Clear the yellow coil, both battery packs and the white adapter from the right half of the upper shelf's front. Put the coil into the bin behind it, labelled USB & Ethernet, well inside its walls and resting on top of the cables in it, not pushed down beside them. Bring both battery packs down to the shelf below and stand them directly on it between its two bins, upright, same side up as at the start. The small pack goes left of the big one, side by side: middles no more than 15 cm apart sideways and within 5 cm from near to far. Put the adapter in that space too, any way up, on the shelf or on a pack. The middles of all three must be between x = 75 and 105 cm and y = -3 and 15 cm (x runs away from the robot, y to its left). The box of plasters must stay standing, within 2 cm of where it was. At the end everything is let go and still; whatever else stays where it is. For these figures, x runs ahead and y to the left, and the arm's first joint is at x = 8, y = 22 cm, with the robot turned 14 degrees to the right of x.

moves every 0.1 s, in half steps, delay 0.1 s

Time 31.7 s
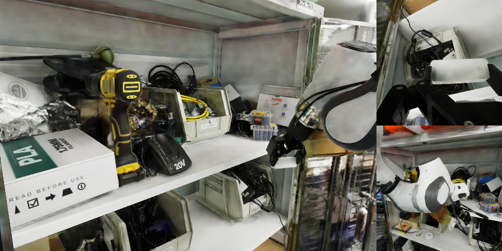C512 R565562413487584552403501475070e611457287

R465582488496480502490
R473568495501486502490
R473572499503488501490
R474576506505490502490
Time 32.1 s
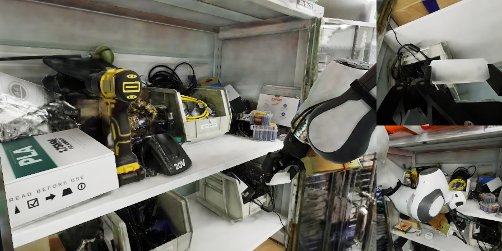C512 R560572409483586547406500466070e608459291

R471584505505488502490
R480568509505492502490
R480572514507494501490
R478576519508496503490
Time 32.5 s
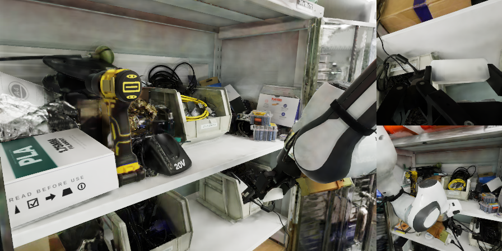C512 R556582407480587546408500461070e604462296

R470584521511496504490
R477568522509498505490
R473572524509498505490
R469574528510498506490
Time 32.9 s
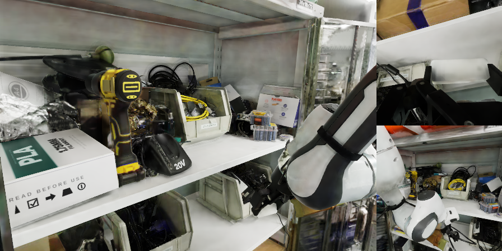C512 R552594406479586546409500458070e599466304

R463582530511498506490
R470568530510498506490
R465572534509498505490
R461574538511496506490
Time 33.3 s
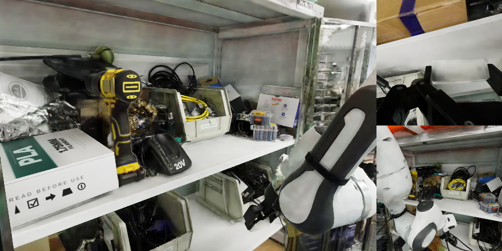C512 R548604407477585547410500456070e595473312

R453580542511496506490
R460564537511496506490
R452560549512498507490
R443552562515498508490
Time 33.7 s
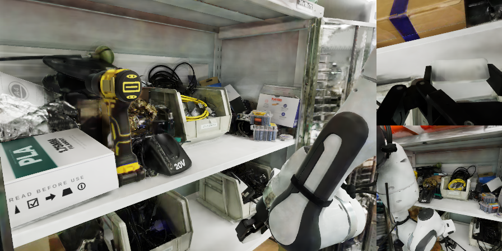C512 R544613409476584548411500454070e591479318

R433550574518498509490
R445540561516498510490
R444536568516498510490
R441532576516498510490
